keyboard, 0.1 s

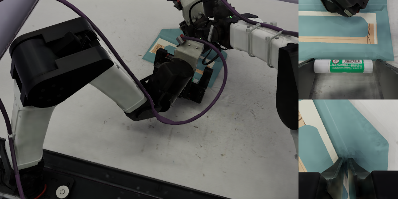R 128 681 599, -35 72 59, 79 -10 60, 4. L 103 683 491, 44 38 81, 88 -1 -47, 90. Camera 702, 0 86 52, 100 0 0

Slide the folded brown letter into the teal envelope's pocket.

R> a3 r10 w4 i1 q1 j1
